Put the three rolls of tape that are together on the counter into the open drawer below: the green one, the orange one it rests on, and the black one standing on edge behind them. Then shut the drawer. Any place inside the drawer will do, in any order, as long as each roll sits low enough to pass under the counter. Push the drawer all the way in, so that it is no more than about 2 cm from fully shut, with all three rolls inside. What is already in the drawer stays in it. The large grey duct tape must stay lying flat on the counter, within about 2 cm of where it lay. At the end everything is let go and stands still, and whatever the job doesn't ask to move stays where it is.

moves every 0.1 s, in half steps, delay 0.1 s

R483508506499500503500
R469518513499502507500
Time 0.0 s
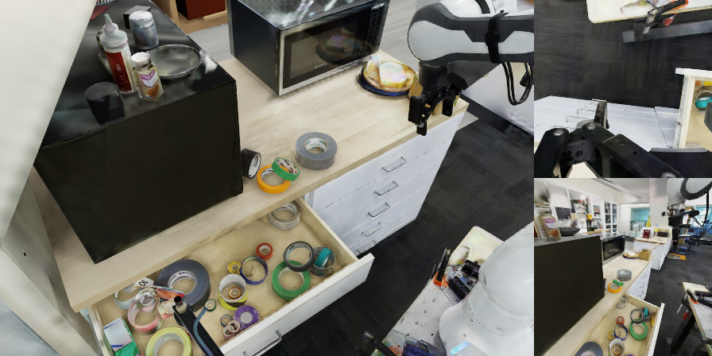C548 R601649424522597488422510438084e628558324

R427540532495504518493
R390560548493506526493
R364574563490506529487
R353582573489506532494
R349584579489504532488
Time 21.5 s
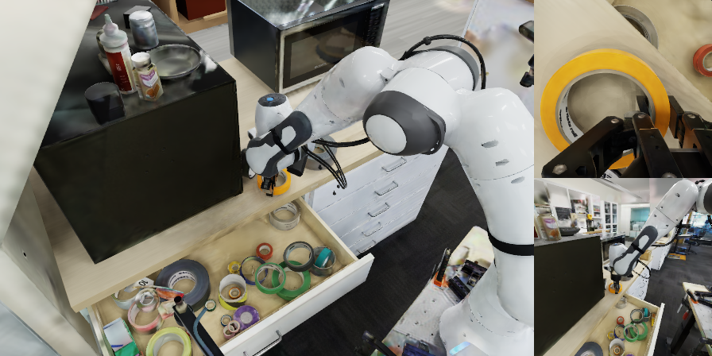C548 R507732448500600501474501404018e566591376

R542440359
R549452324
R547472302
R542488296
R522506302
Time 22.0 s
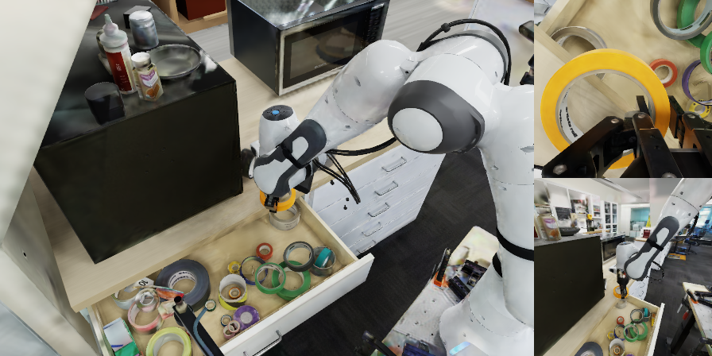C548 R511728421499600500474500403018e568581365

R504520310
R482532324
R467542335
R466542368
R468546395
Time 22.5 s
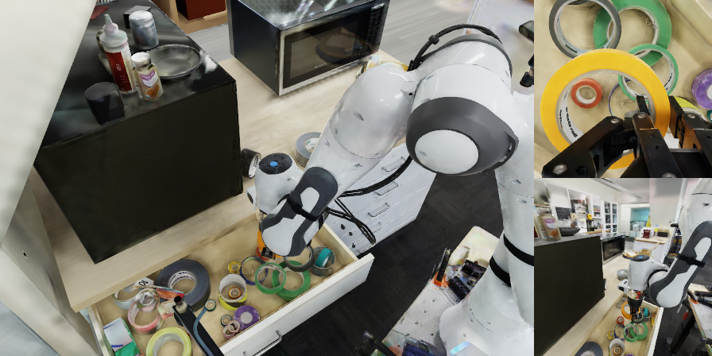C548 R506735387500600500474500404018e565578354

R481544436
R490542462
R494536483
R494532492
R490522494
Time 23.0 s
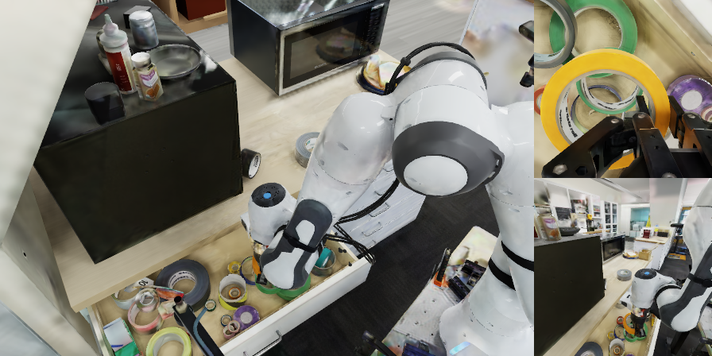C548 R505742380500600501474501403018e560582350

R489512492
R489504492
R491500491
R493498490
R493498490
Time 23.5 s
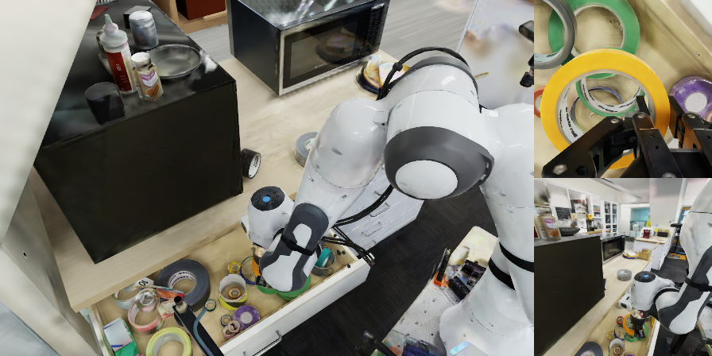C548 R504744380500600501474501403018e559584351

R494498492
R496498497
R500498500
hold
hold
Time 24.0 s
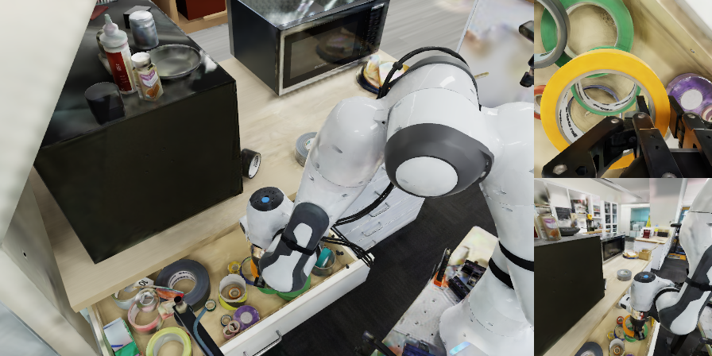C548 R504744379500600500473500404018e559584352

hold
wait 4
R500514504
R496528511
R496550511
R497570513
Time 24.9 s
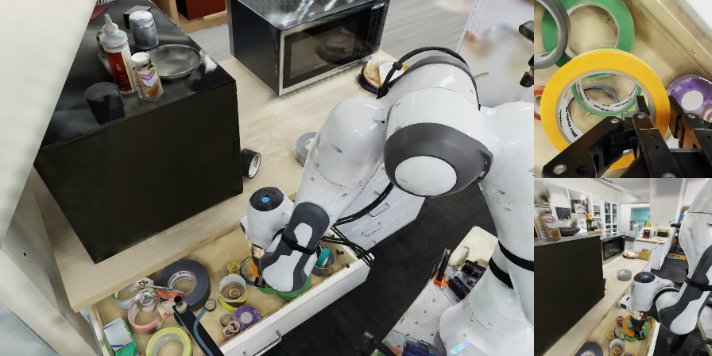C548 R504745379500600500473500404018e558586353

R497578508
R498578505
R496566504
R494554505
R492534506
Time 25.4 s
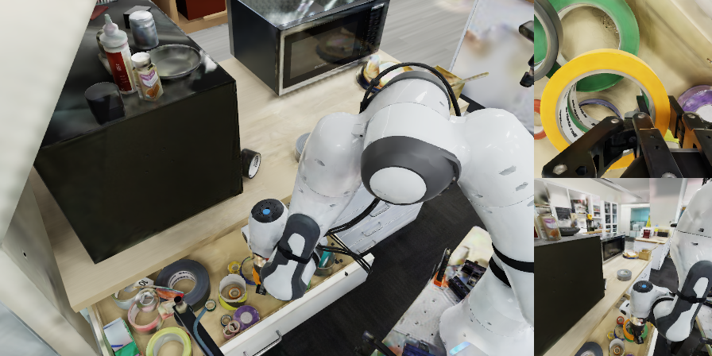C548 R505757379500600500472500404018e553593355

R492520506
R494510505500498500518
R496506504500498500518
R497506504500498500518
R502508504500498500509
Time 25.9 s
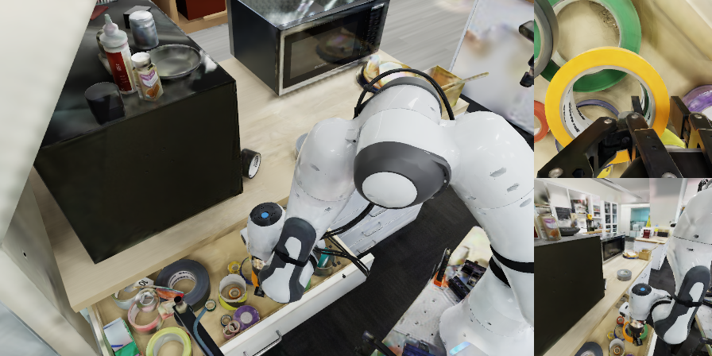C548 R503758380500600500472500404036e551595356

R504508503
R503508501
R501506502
hold
hold
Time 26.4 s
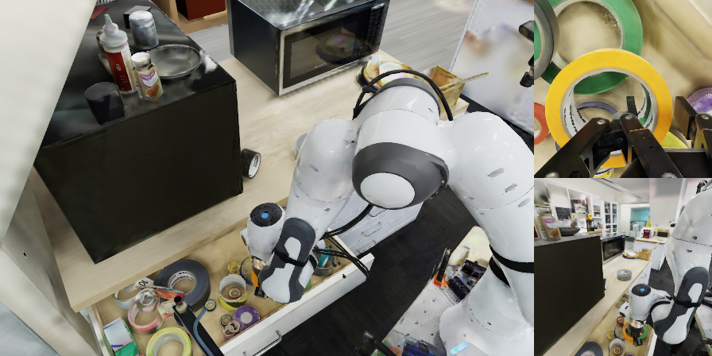C548 R504759380500600500473500404036e551596356

hold
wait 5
R511480495
R520460490
R520426522499486507500
R518392554498474514500
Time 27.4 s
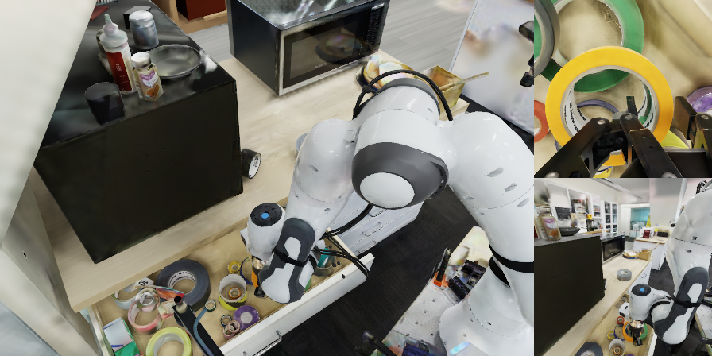C548 R503758381499600501475500403036e555594359

R518370596497462521500
R522362625497454526500
R525366641498450528500
R525374640498446528500
R521388632497446526500
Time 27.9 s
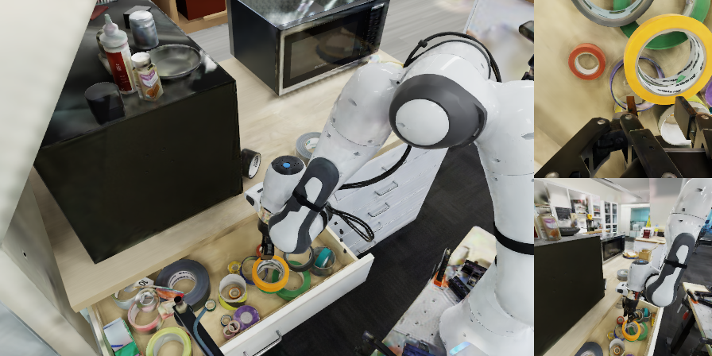C548 R503736405481598497504498400036e574584374

R514396627497444526500
R504404630497444526500
R495412634497444526500
R488422638495444527512
R481434641495444529512
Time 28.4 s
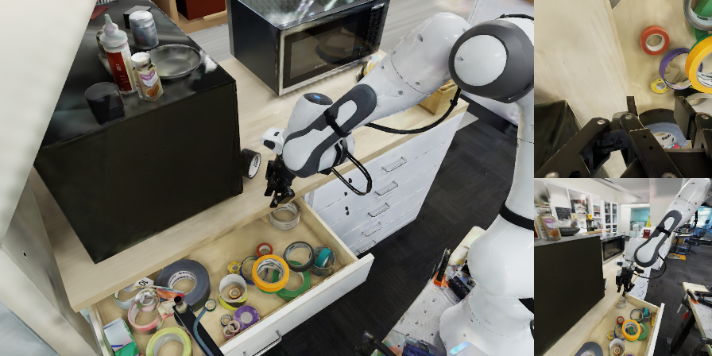C548 R507716434467594489540503408037e598582389

R476446646493444530523
R473454652492444533512
R472460655490444534523
R469464658490444534512
R467470646491450531519
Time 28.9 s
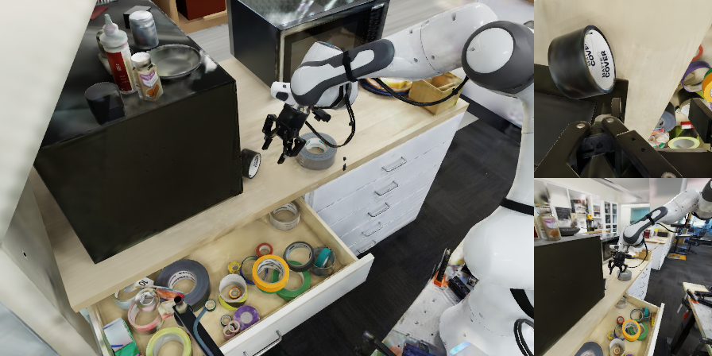C548 R508702464457587474569513429072e608595401

R466476630491456527508
R467494586491468518507
R465504555493478512500
R465506533495482507500
R470506515496486504500
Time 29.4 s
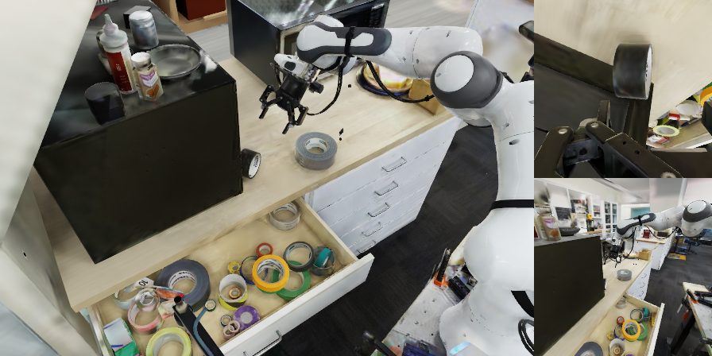C548 R506698483452580463580522443080e604615411

R475504503496490502500
R481506494497494499500
R485508487496494497500
R487506482496494496500
R487506482496494496500
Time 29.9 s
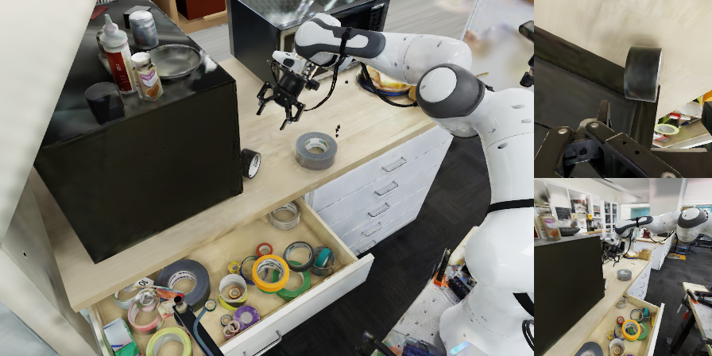C548 R505698486452579462581523445080e600622411

R486508485
R489508492
R496506496
hold
R505500502
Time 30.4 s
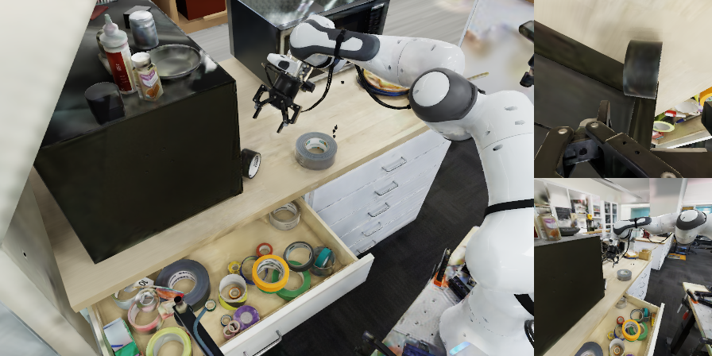C548 R503699484453579459582522447080e598624411

R505498502
R504496498
R501498497
hold
hold
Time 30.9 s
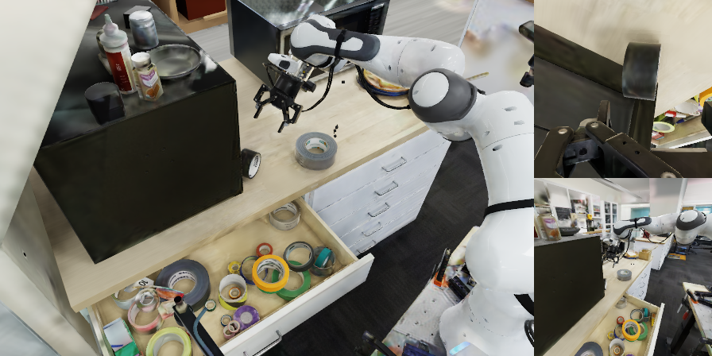C548 R503699484454579460582521447080e598624411

hold
hold
hold
hold
hold
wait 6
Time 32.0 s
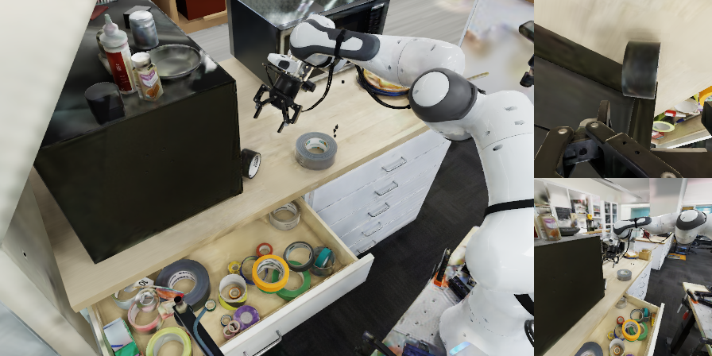C548 R503699484454579459582521447080e598623411

hold
hold
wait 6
R489510496
R481522494501502502500
R461554484
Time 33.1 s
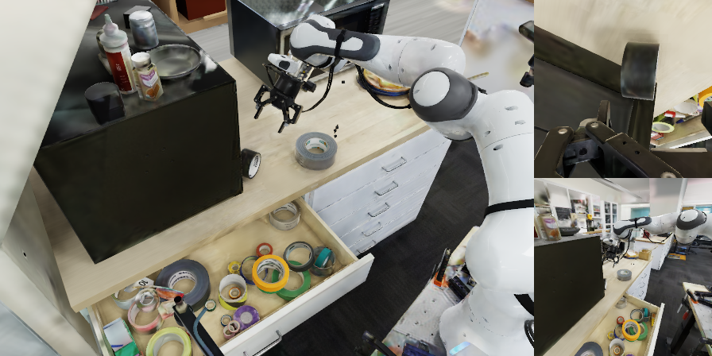C548 R503700484454579460582521447080e597624411

R443582475501506502500
R432600467
R425610466
R436594469
R446578477
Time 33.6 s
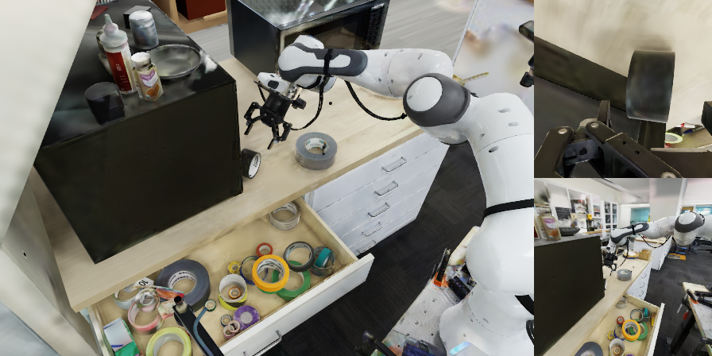C548 R493715477453579461581521445080e595627411

R461554488
R471540496
R483518497
R493504495
R496500496500502500460
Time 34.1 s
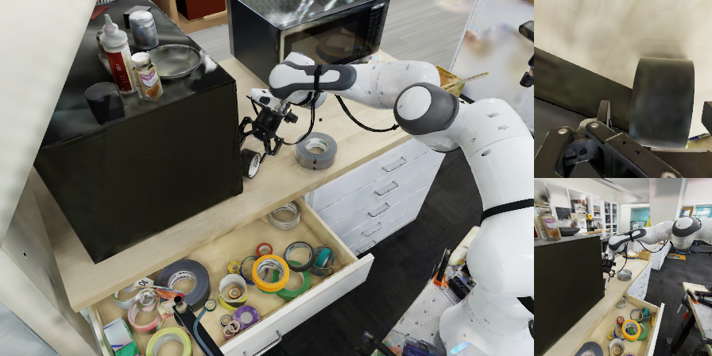C548 R489722474453579461581521445080e592631411

R497500495500502500460
R498498496500502500460
R498498496498502501460
R498498496498500501460
R498498496498500501460
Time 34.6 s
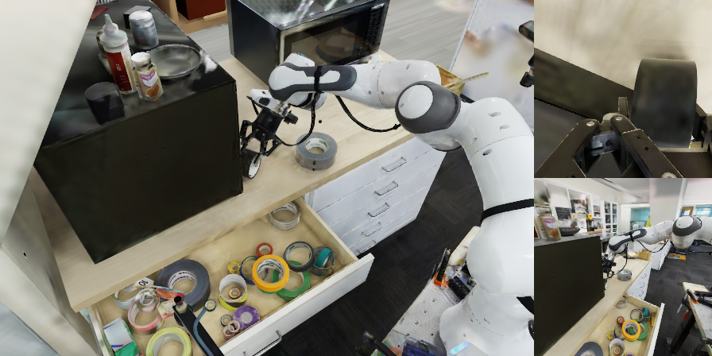C548 R489722474452579462580521444049e593630411

R498498496498500501460
R498498496
R498498496
R498498496
R498498496
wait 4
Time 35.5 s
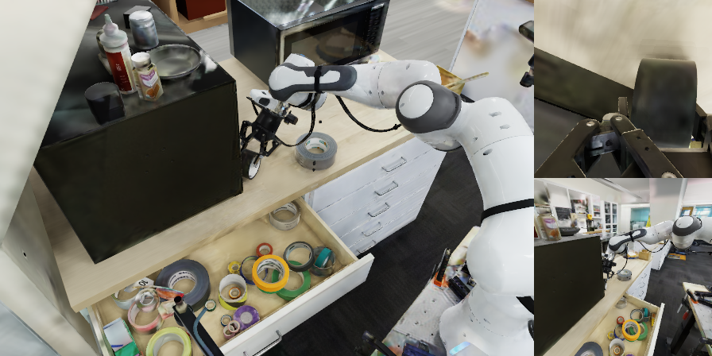C548 R489722473452579462580521444049e594629411

hold
R514488502
R530476503
R560460499
R585446496
R591452473503512496490
R580466458504516496490
R579482430506530495490
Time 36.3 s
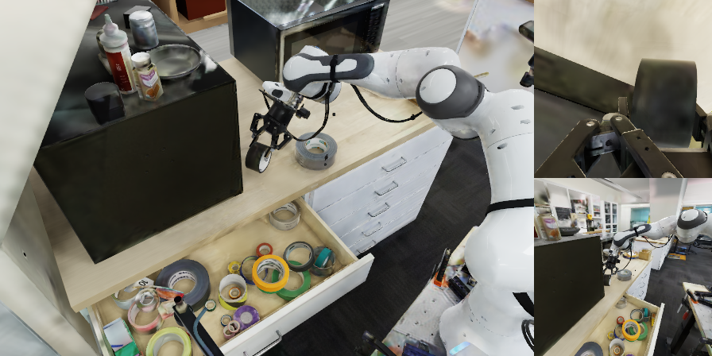C548 R500714474449578464577522440049e604619411

R561494430505526493490
R569500410506536490490
R560498423506532490490
R574498405508544489490
R560494428507534492490
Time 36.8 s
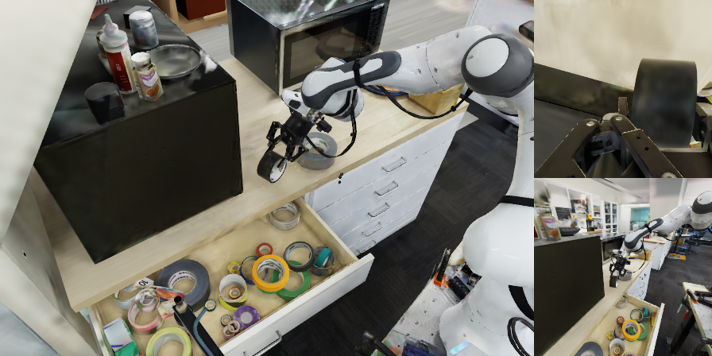C548 R510715460445580476562520424049e618601405

R575494409509546491490
R588492394510556488490
R596498383512566488490
R602506378513570485490
R581538411511554486490
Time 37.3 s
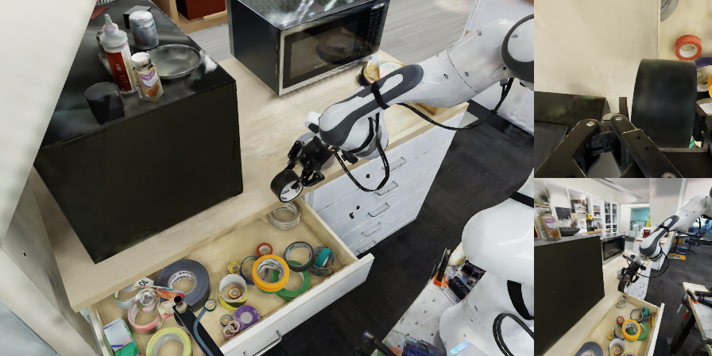C548 R526718437445583501528520406049e624588397

R553564449510540488490
R517580494508526494490
R492590524508520498490
R472578534505512502490
R464566536504508504490
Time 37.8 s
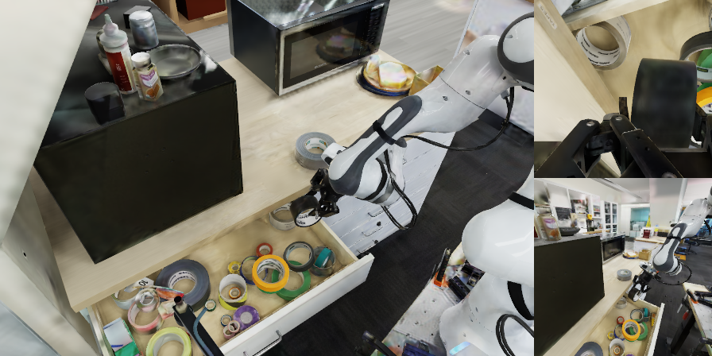C548 R535731429452587511515521403049e622589398

R464550540505504506490
R468538543507502505490
R471524541509498505490
R473514536508496503490
R474506533510494502490
